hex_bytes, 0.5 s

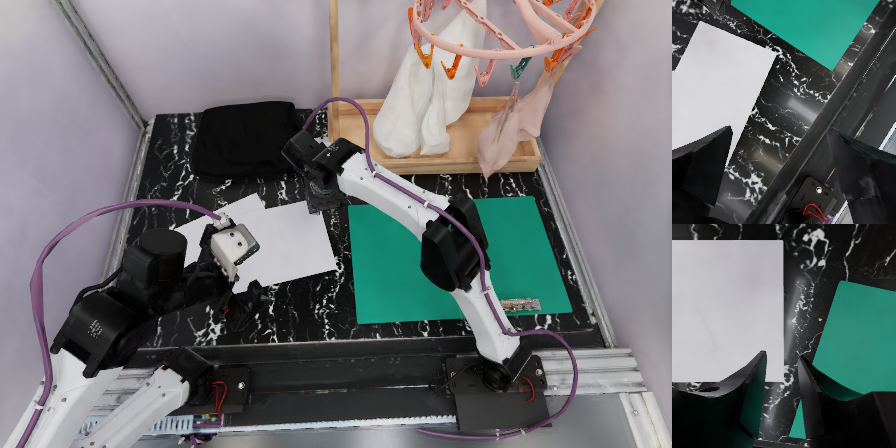R -35 789 472, -10 91 39, 97 0 25, 30. L -153 643 241, 65 57 49, 61 -1 -79, 91. Camera 899, -1 88 48, 100 1 0

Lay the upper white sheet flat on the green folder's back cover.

71D7D2A0A8096EF7E9A9A800800800800800800000
